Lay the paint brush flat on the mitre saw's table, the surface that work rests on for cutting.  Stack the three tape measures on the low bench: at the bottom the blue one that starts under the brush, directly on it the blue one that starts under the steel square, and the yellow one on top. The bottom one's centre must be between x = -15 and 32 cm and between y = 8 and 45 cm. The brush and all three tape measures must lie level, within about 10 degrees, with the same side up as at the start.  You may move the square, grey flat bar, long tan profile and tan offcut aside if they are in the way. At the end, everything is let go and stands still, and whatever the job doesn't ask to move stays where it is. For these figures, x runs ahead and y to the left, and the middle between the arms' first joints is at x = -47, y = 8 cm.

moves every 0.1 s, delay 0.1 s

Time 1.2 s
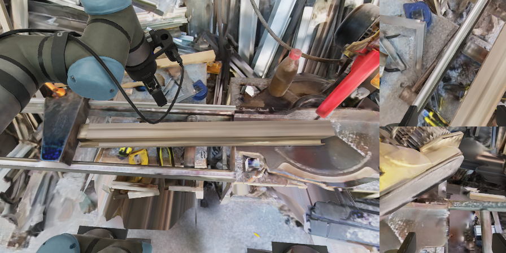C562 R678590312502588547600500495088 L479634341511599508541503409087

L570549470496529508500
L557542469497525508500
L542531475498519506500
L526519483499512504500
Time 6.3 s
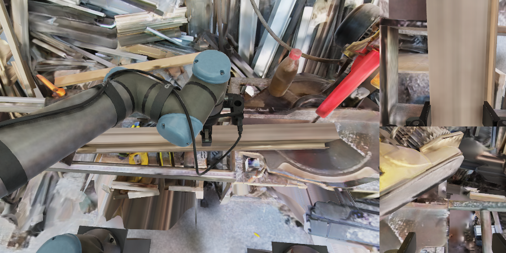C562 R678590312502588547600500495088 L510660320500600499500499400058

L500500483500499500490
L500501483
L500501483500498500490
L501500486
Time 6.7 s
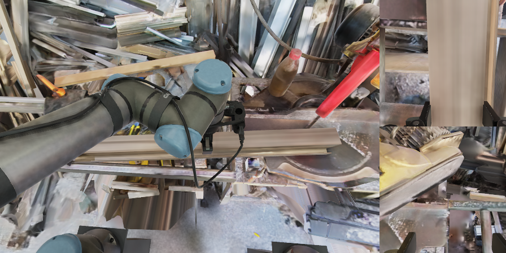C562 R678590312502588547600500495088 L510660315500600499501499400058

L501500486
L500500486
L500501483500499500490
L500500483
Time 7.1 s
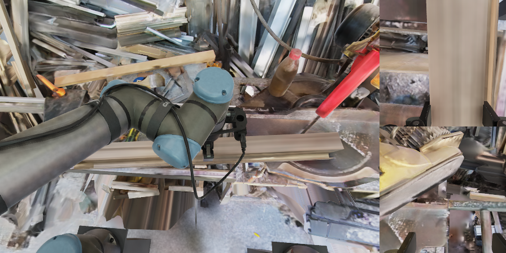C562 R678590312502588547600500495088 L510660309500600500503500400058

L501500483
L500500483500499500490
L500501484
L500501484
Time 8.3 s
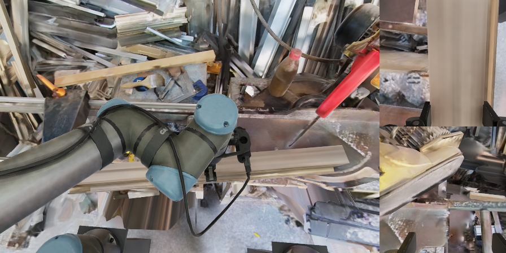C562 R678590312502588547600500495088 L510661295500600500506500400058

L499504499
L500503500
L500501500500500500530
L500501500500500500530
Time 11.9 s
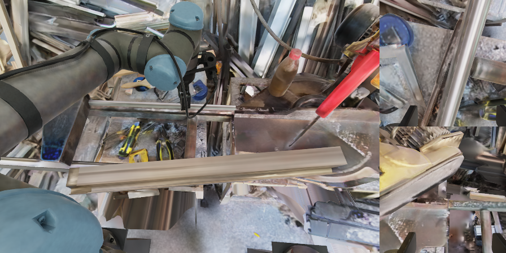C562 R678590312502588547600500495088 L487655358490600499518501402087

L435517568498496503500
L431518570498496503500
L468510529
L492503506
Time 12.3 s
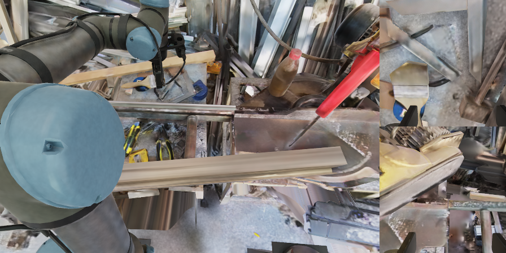C562 R678590312502588547600500495088 L465661383487599497523500403087

hold
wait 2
L492510516
L477529546
L469538559
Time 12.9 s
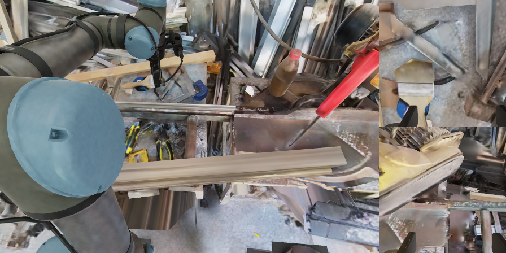C562 R678590312502588547600500495088 L462665389487599497523500403087

L479526539
L493509511
hold
hold
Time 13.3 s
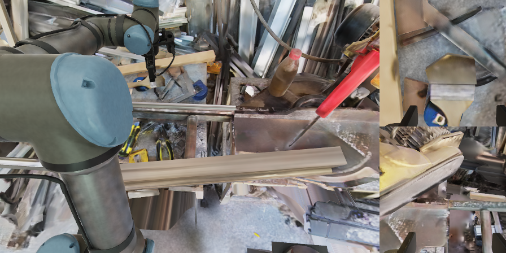C562 R678590312502588547600500495088 L456672399487599497523500403087

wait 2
L501505501
L501511502500501500500
L501517502500502500500
L501517501
L500516501
L500514500
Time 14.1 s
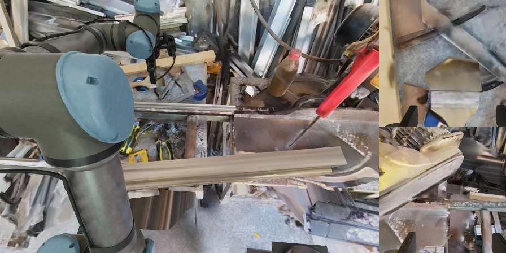C562 R678590312502588547600500495088 L457676399487599497521500402087

L499514499
L499513499
L498513500
L498509500
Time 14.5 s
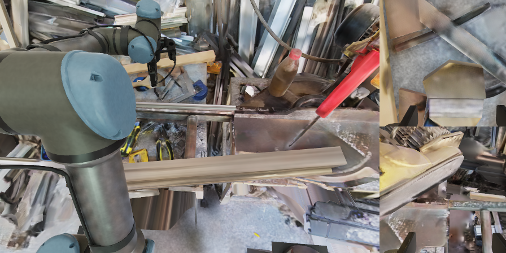C562 R678590312502588547600500495088 L457681399487599497521500402087

L498508500
L499508499
L499508499
L499505499499501500460
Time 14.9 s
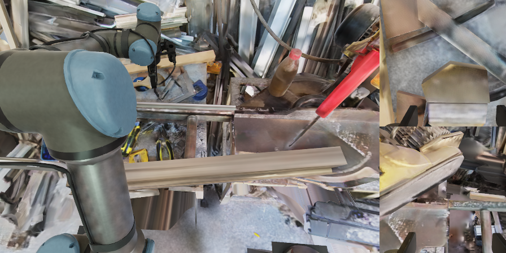C562 R678590312502588547600500495088 L456683399487599497521500402087

L499502500499501500460
L499502500500501500460
L500501501500500500460
L500501500500500500460
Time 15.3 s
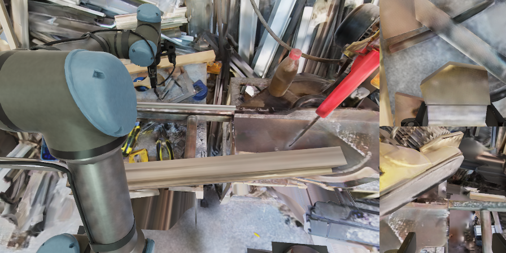C562 R678590312502588547600500495088 L456684399487599497520500402065

L500500500499500500460
L500501500500500500460
L500501500
L500501500
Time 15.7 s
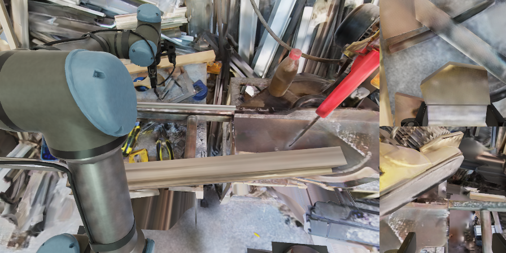C562 R678590312502588547600500495088 L456684400487599497520500402065

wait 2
L500494499
L500488499
L500487500
L500486501
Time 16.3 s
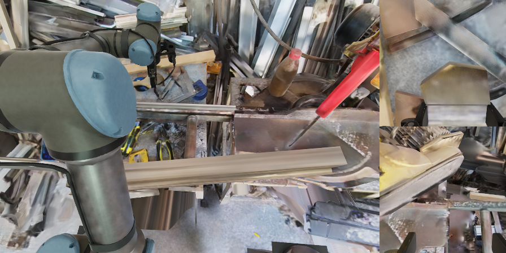C562 R678590312502588547600500495088 L456682399487599497520500402065

L500486501
L500488501
L500494501
L500498500
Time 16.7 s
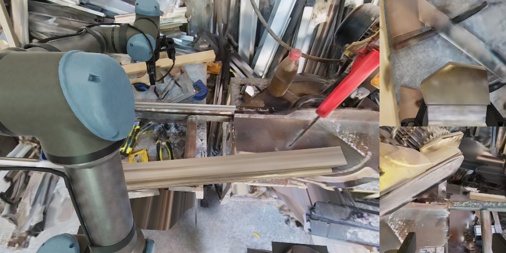C562 R678590312502588547600500495088 L456679399487599497520500402065

L500498500
L500498500
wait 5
L503498499500499500490
L514492495500497500490
L530483490500493500490
L547473483501490499490
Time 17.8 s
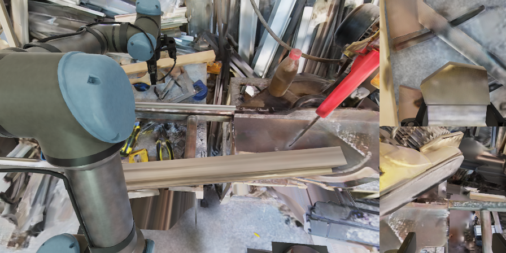C562 R678590312502588547600500495088 L460676397487599496524500403065

L559466476501488499490
L567460467501486499490
L571456460501484500490
L571453453501483500490
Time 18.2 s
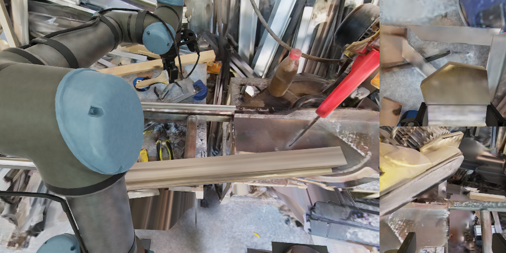C562 R678590312502588547600500495088 L483662386488599495540500409065

L569453449501483500490
L564454446501484500490
L557457445501484500490
L548461448501486500490
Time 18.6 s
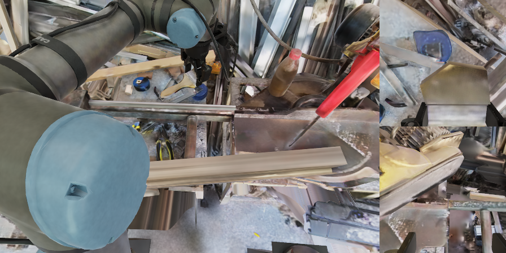C562 R678590312502588547600500495088 L506646367489599494559501419065

L538468454500488501490
L528475464500491501490
L517484477500494501490
L508492490
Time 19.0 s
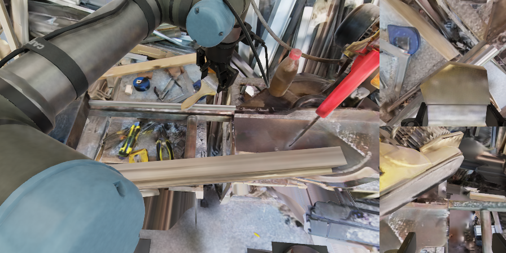C562 R678590312502588547600500495088 L516637354489599492568502427065

L503498498
hold
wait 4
L502501500500498500490
L503502499501496500490
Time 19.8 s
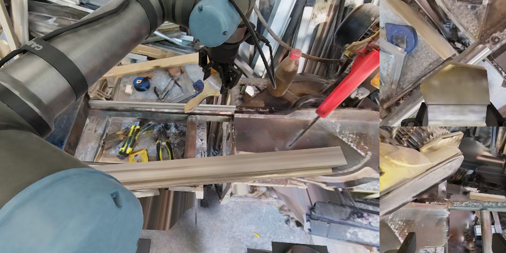C562 R678590312502588547600500495088 L518636352489599493569502428065

L505503498501493499490
L506504497502490499490
L508504496502487500490
L509505495503485500490
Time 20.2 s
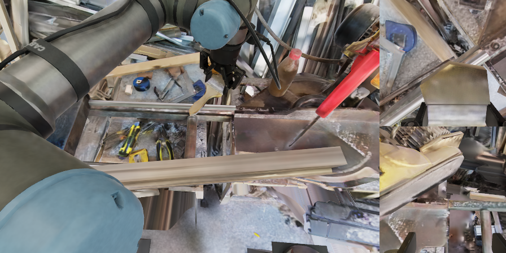C562 R678590312502588547600500495088 L520637352490599493577503437065

L511506494503484500490
L511507494503482499490
L513507493503480500490
L513508492503478499490
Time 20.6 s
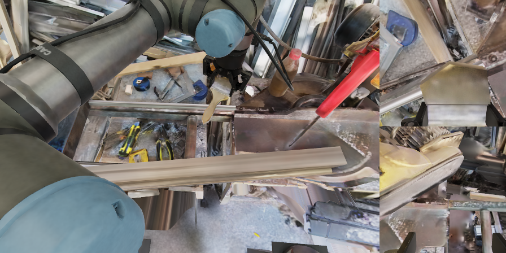C562 R678590312502588547600500495088 L524639350492600495589505455065

L515508491503477499490
L514510491502476499490
L515509490503475499490
L515510490502474499490
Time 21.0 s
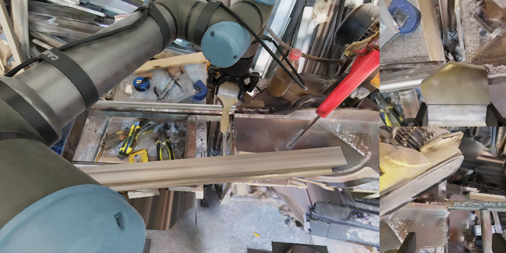C562 R678590312502588547600500495088 L529642347494600497598505480065

L516510489502473499490
L516509489502473499490
L516511488502472499490
L516511487502472499490
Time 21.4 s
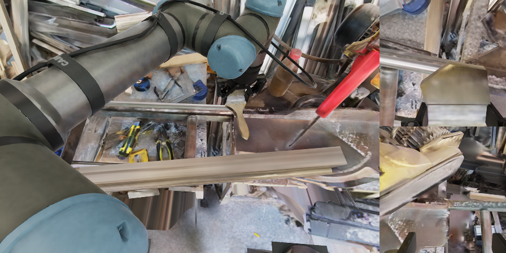C562 R678590312502588547600500495088 L535646343497600498598504519065

L516510487502472499490
L516510486501472499490
L515510487501472498490
L515510487500473498490
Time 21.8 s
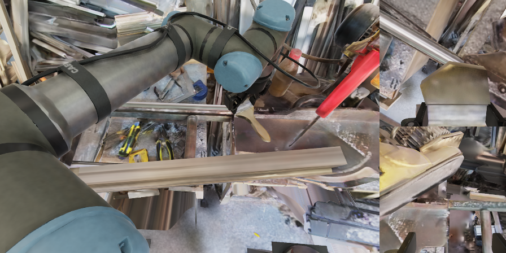C562 R678590312502588547600500495088 L541648339499600499588502548065

L514510486500474498490
L514509486500474499490
L513510486500475499490
L512508487500476499490
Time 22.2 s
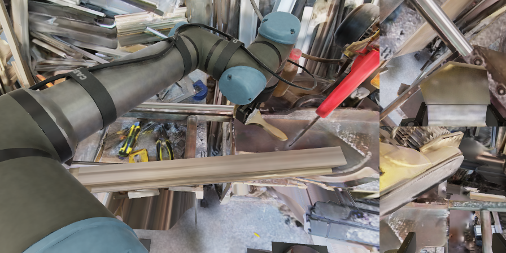C562 R678590312502588547600500495088 L546652334501600500567500574065

L511508487499478498490
L510507488499479498490
L510507489499480498490
L509506489499482499490
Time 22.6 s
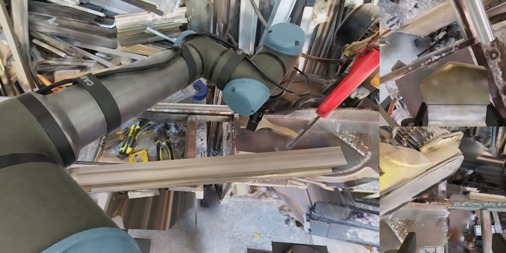C562 R678590312502588547600500495088 L550654330503600500543499590065

L508506490499484499490
L506505491499486499490
L505505493499488499490
L504504494499491500490
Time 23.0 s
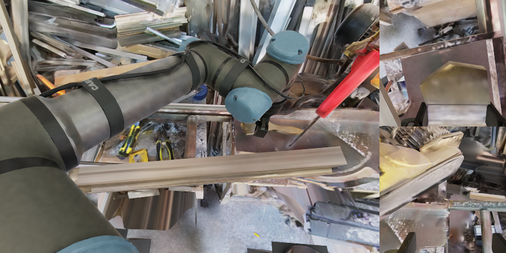C562 R678590312502588547600500495088 L553656326505600499523500597065

L503502496500494500490
L501502497500496500490
hold
hold
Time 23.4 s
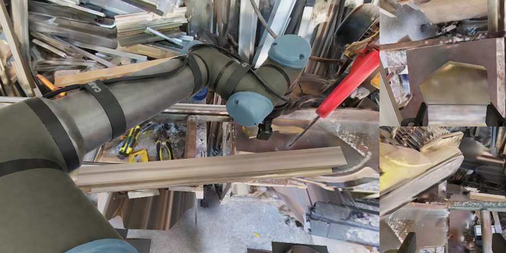C562 R678590312502588547600500495088 L554657325505600499517500599065

hold
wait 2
L500506500
L500512500
L500517500
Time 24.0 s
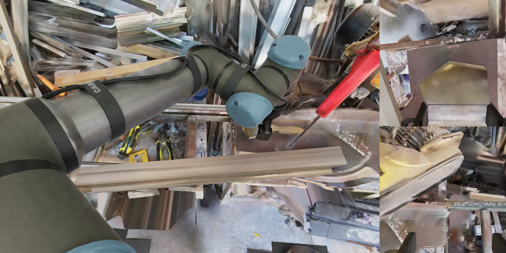C562 R678590312502588547600500495088 L554658325505600500517500599065

L500518500
L500512500
L500512500
L500513500
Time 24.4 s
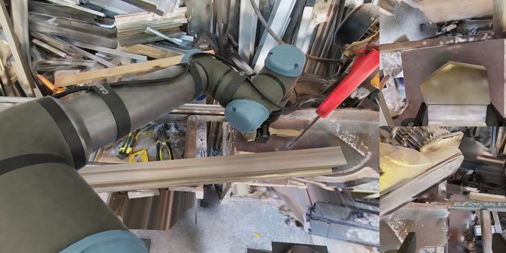C562 R678590312502588547600500495088 L554663325505600500517500599065

L500513499
L500509499
L500506499
L500505500
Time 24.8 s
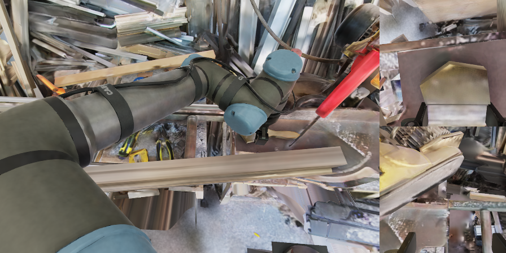C562 R678590312502588547600500495088 L554666325505600500517500599065

L500503500
L500502500499500500523
L500502500499500500523
L500501500500500500523
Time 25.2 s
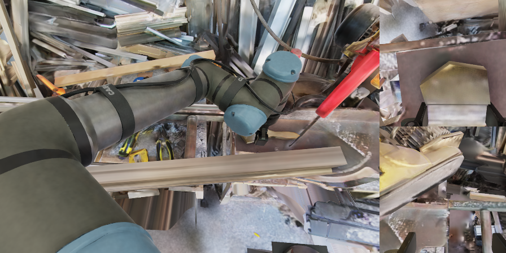C562 R678590312502588547600500495088 L554667325505600499517500599068

L499500501500500500515
hold
hold
hold
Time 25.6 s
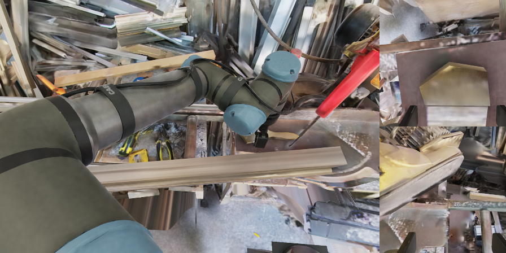C562 R678590312502588547600500495088 L554667325505600499517500599087

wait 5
L501494500
L501488500
L501483500
L500483499
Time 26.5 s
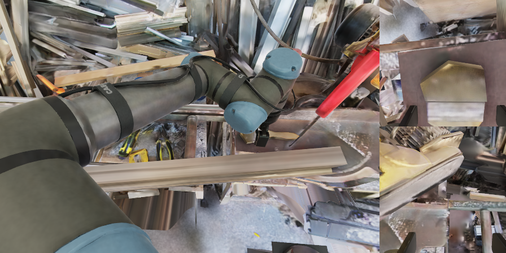C562 R678590312502588547600500495088 L554664325505600499517500599087

L500489499
L500489499
L500488500
L501483500
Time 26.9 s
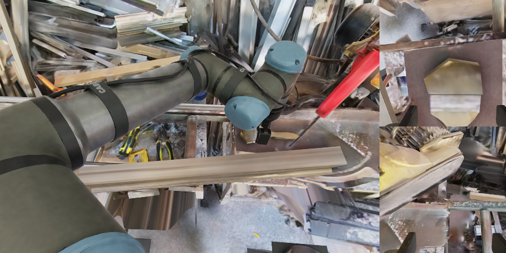C562 R678590312502588547600500495088 L554660325505600499517500599087

L501487500
L501493500
L500498499
hold
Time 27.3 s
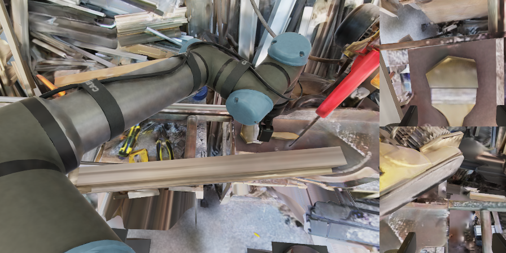C562 R678590312502588547600500495088 L554656325505600499517500599087

hold
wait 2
L497501505
L487501521501503500500
L472502542501506499500
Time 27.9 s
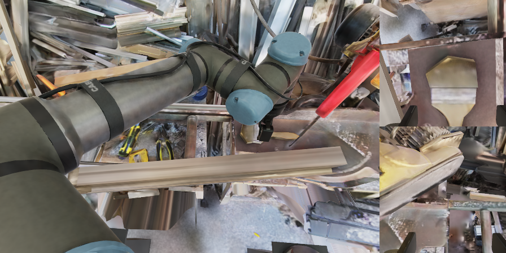C562 R678590312502588547600500495088 L553655327506600499517500598087

L458503560501510499500
L448503568501511498500
L443503569502511499500
L443503562502510499500
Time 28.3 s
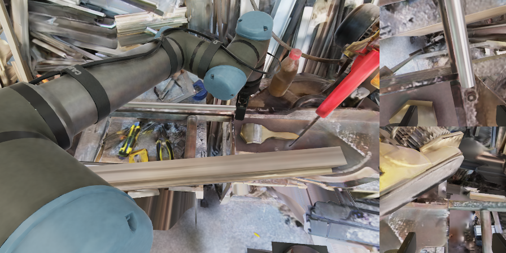C562 R678590312502588547600500495088 L535656349507600500530498595087

L451503550501508499500
L466502532501506499500
L484501514
L496501504
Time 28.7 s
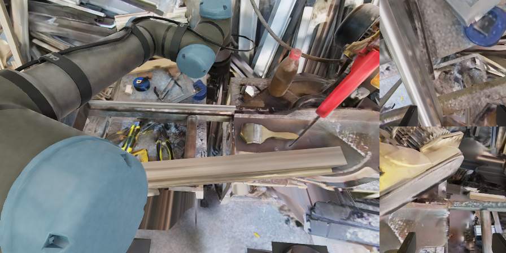C562 R678590312502588547600500495088 L522657363508600501538496593087

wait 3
L499501502
L496502506500503500500
L493504512500507499500
L489506519500512498500
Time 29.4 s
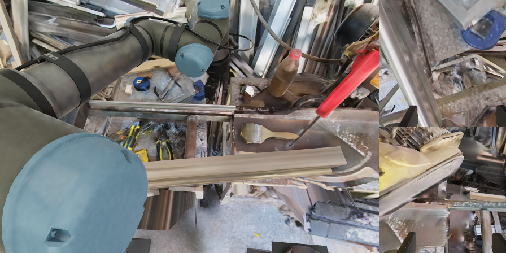C562 R678590312502588547600500495088 L521657365509600501541496591087

L486508524501515498500
L482510529501517498500
L479512532502519497500
L476513534502521496500
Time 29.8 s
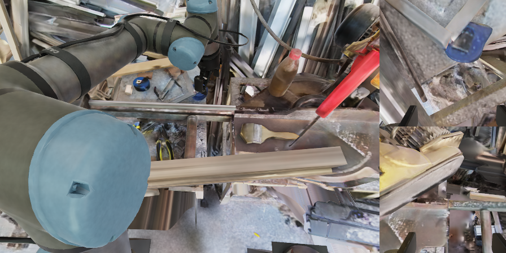C562 R678590312502588547600500495088 L515661375512599500559493581087

L473513535502522496500
L472513535503522496500
L471514534503522496500
L471514532504522496500
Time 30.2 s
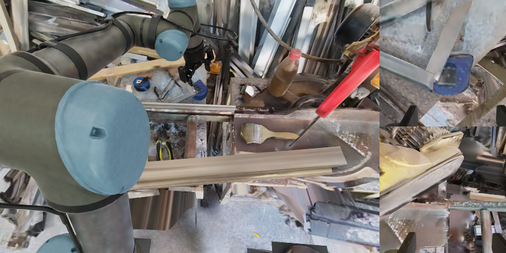C562 R678590312502588547600500495088 L505666387517599499578487561087

L471513531503521497500
L472512527503519497500
L475511524503516497500
L479510519503513497500
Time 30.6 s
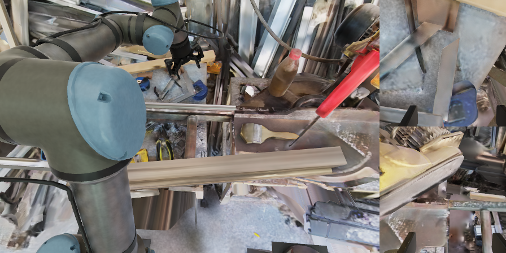C562 R678590312502588547600500495088 L495670397520598499590482540087

L484507515503510498500
L490504509501506499500
L496502504
hold
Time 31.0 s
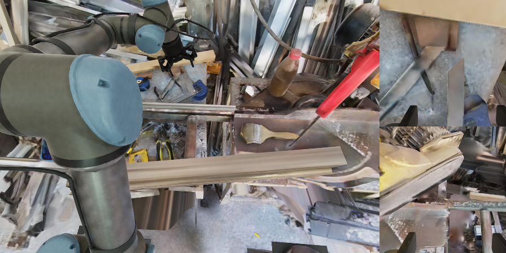C562 R678590312502588547600500495088 L490672401522598499593480531087

hold
hold
hold
L502506501500501500469
L504511502500501500469
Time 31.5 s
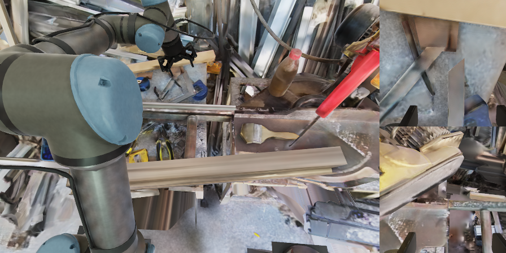C562 R678590312502588547600500495088 L490672401522598499593480531086

L506515503501501500471
L505514502501501500487
L504513501
L504513500
